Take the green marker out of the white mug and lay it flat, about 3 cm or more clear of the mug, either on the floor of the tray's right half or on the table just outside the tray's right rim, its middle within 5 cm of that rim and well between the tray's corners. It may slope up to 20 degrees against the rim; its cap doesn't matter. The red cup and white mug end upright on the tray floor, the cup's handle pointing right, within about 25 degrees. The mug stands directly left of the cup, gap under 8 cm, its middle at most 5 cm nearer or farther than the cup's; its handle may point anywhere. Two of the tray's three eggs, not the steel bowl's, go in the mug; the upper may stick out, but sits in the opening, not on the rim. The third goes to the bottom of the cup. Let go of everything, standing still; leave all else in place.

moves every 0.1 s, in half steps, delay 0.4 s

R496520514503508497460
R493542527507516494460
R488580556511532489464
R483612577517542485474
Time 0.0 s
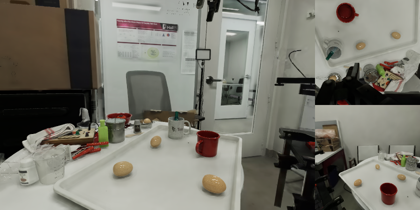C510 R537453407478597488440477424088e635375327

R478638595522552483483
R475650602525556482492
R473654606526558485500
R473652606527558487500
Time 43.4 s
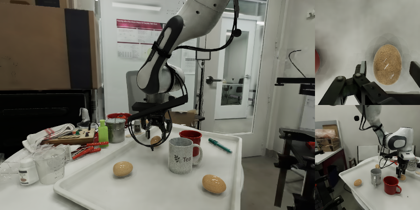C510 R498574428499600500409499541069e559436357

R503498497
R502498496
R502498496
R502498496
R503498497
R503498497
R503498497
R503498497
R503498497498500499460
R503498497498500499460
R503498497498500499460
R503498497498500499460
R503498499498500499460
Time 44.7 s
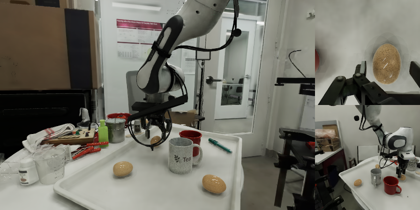C510 R497574428500600501409499541067e559436357

R501498498498500499460
R501498498498500499460
R501498498498500499460
hold
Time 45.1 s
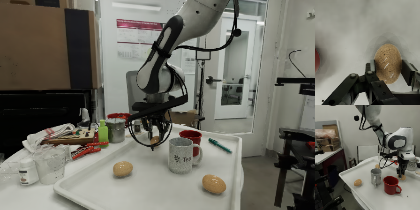C510 R498574428500600501409499541043e559436357

hold
hold
hold
R500466500
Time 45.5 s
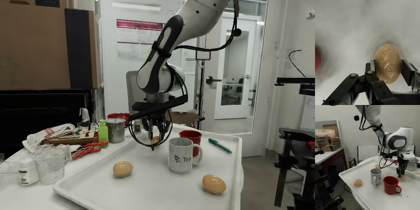C510 R498574428500600500409500541043e559436357

R502434501499498502490
R529400488499484502490
R557376472500472500490
R596374451501452498490
R626380433501438498490
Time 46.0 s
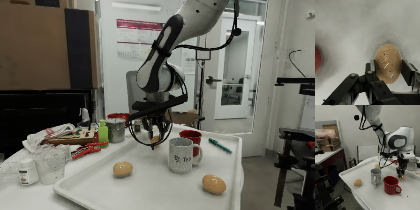C510 R498573428500600500409500541043e559434357

R646398425501428498490
R657412420502424501490
R644438426504430502490
R625458435503436503490
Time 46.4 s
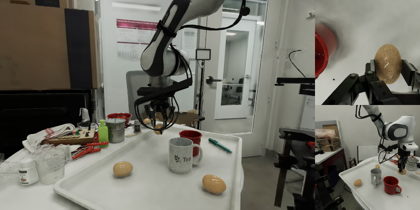C510 R503557426499600499404500529043e564421354

R584490455505454504490
R549516475505468504490
R520520493507480505490
R502516505507486505490
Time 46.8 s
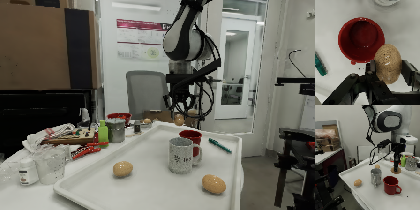C510 R524546417502600497400502497043e576402350

R495508513507490505490
R491504516507490505490
R492502518507492505490
R492502518507492503490
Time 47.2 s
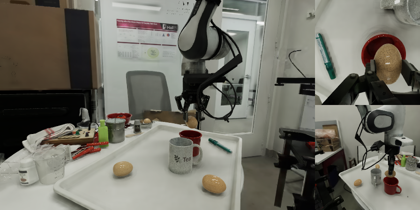C510 R533547410502600496401501484043e581397349

R496502514506494502490
R498504510
R498504504
R499504502
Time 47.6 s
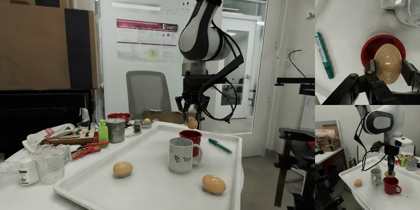C510 R532547411501600497402500482043e581397350

R499504502
hold
hold
hold
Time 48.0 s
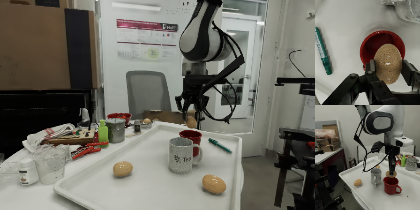C510 R532547412499600499402499480043e581397350

hold
hold
hold
R493520506
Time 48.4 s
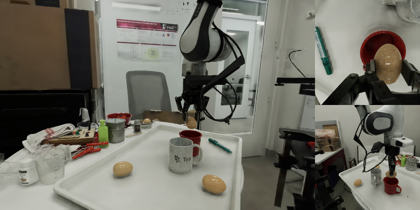C510 R532548412500600499402500479043e581397350

R489540511
R491558511
R492572508
R493576506
R493576506
R496570500
R501564498
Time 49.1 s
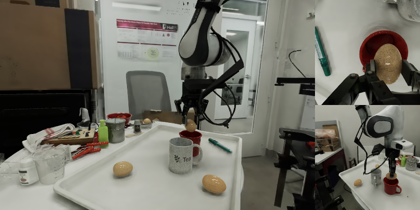C510 R532552412500600500402500479043e579400352

R499544497
R496524498
R493508501
R491500501
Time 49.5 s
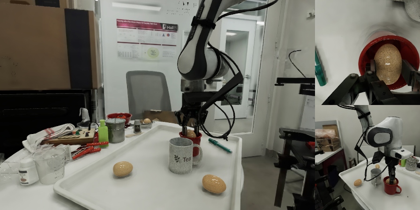C510 R532561412501600500402501479043e575406356

R493498501
R494498500
hold
hold
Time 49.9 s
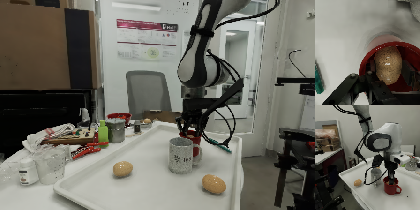C510 R533567412501600500402501479043e573410358

hold
hold
hold
R501500498500500500514
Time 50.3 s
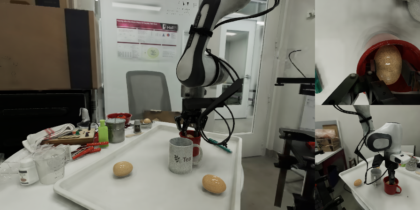C510 R532567412500600500402500480043e573410358

hold
hold
R503500499500500500496
R503500499500500500495
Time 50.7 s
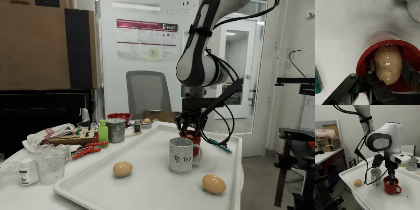C510 R532567412500600499402500480043e573410358

R502500501500500500495
hold
hold
hold
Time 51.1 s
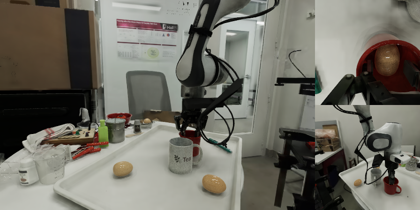C510 R532567412500600499402500480049e573410358

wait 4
R503466497
R505430493
R506404476500492500500
R509384454499484497500
R518396399497460497522
R527412353497442497522
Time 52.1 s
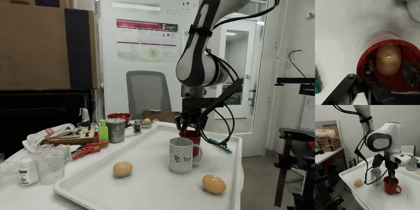C510 R532567412500600499402499480047e573410358

R537442318498428495519
R542464303499422497510
R540482302501418498500
R540496306502418501500
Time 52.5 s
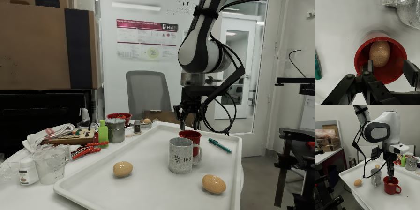C510 R530555407498600500405498469055e578401351

R538514327504424502500
R534530345504428502500
R526544396502450501500
R518556442502468501500
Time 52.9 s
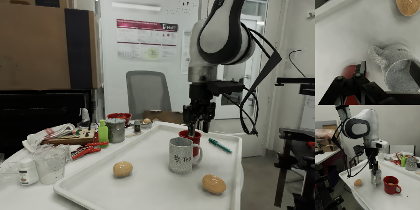C510 R533551379500600498424499435069e583392342

R510546482502484501500
R504534502502490501500
R499518508
R492506508
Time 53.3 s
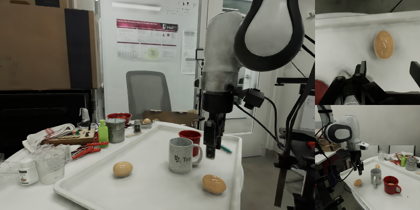C510 R537555357501600498447499415069e583391337

R491502507
R492502503
R495502502
hold
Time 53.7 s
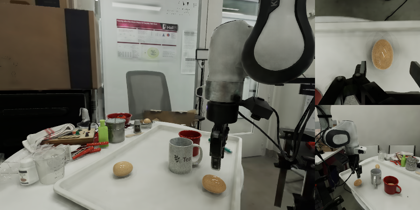C510 R539561354501600498452499412069e579395338

hold
hold
hold
hold
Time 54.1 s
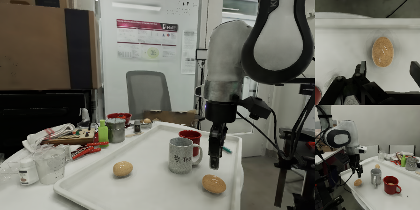C510 R539561354500600499454499411069e579395338

hold
R497528501500500500500
R494556504500496500500
R497578501500494500500
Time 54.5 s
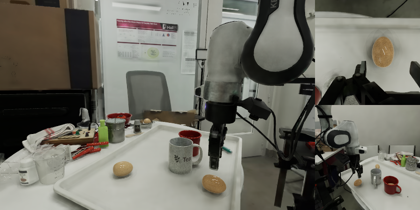C510 R538561354500600499454499411069e578395338

R504592500501492498500
R504572500501494498500
R501546498
R496520500
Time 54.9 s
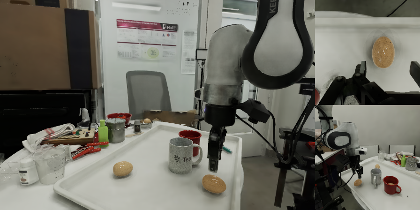C510 R538564354500600499455499411069e576398339

R493504501
R495496502
R497494501
R502496501
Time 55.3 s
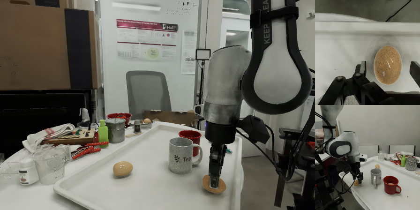C510 R539574354501600499456500410069e569406342

R503496499
R503496499
R503496499
R504496502
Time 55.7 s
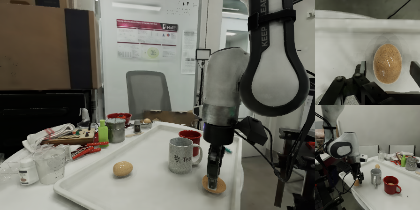C510 R538575354500600500456500410069e568407342

R504496502
R504496502
R503496499
R503496499
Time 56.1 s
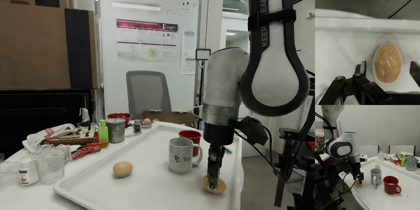C510 R538575354500600500457500410069e568407342

R503496499
R503496499
R503496499
R503496499
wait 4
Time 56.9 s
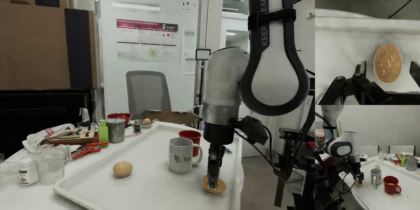C510 R538574355500600500457500410069e568407342

hold
R500502500500500500460
R500502500500500500460
R500502500500500500460
R500502500500500500460
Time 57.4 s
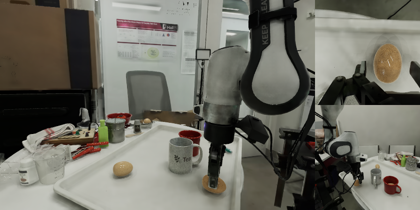C510 R539574354500600500457500410069e568406342

R500502500500500500460
R500502500500500500460
R500502500500500500460
R500502500500500500460
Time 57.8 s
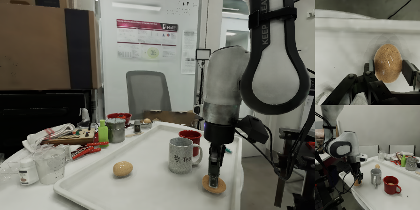C510 R539574354500600500457500410045e568406342

hold
hold
hold
hold
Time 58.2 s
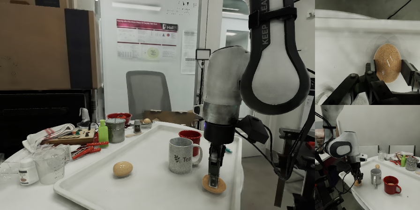C510 R539574354500600500457500410043e569405342

R499460502
R498418504
R483366525
R469324548
R445322585500502500490
R430336610
R421380625500502500490
R415422636
R435484607
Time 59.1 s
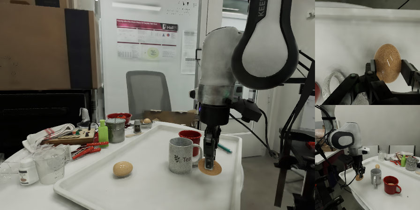C510 R535560359501600499456500410043e578396340

R455530577503500497490
R473548543
R483546521
R481532514
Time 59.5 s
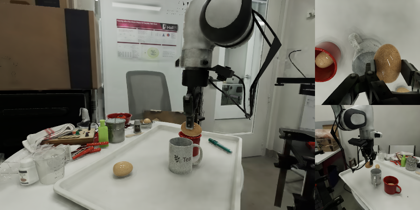C510 R524540376499600498455497411043e590387339

R479516513
R481508514
R484506513
R486508512
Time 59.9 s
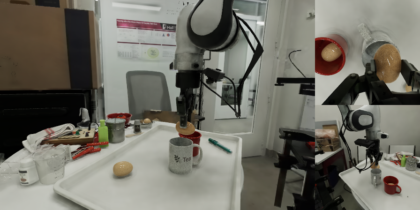C510 R522543381500600498454498411043e586390342

R492508510
R495508507
R498504504
hold
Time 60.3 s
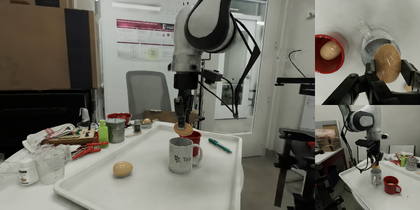C510 R520544382500600498455498411043e585391342

hold
hold
R503496499
R503496499
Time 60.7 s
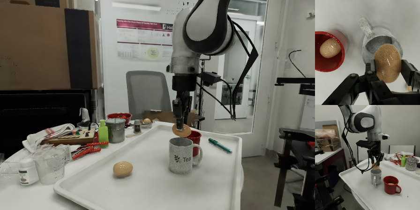C510 R519545383500600499455499411043e583393343

R503496499
R503496499
R503496499
R503496499
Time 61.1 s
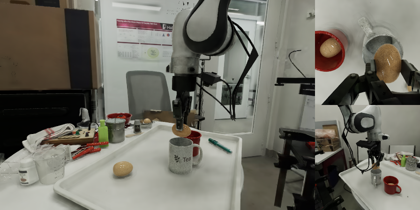C510 R519545383500600499455499411043e583393343

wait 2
R501498498
R501498498
R501498498
R501498498
R497518501
R491538505
R491560505
R491578505
R490590504
R487594505
R490590504
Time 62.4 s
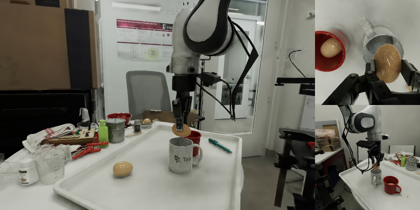C510 R519545383500600499455500411043e583393343

R495584502
R493564501
R490544502
R490528502
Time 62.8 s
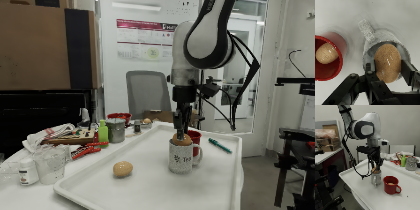C510 R520555383501600501455501411043e577398345

R488520502
R490518502
R491518501
R493518501
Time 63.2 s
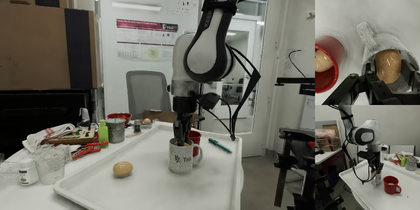C510 R520562383501600501455501411043e574403347

R495516502
R497510503
R497504501
hold
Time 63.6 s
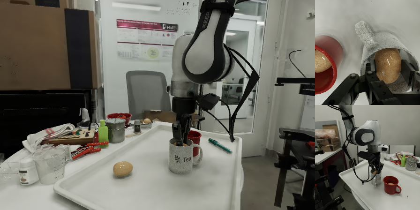C510 R520562383500600500454500411043e573404348

R500496500
R501496498
R503496499
R503496499
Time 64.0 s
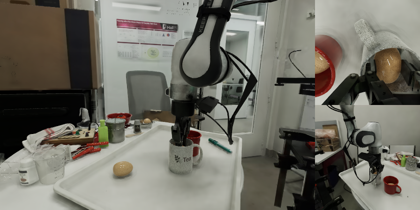C510 R519564384500600499455499411043e572405349

R503496499
R503496499
R503496499
R503496499
R503496499
R503496499
R503496499
R503496499
R503496499
R503496499
R503496499500500500514
R503498497
R503498499
R503500499501500498496
hold
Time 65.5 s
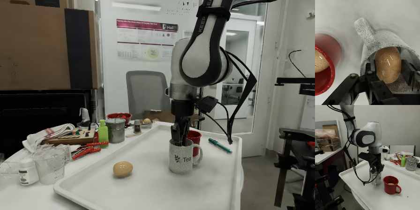C510 R519564384500600499455499411043e572405349

hold
hold
hold
hold
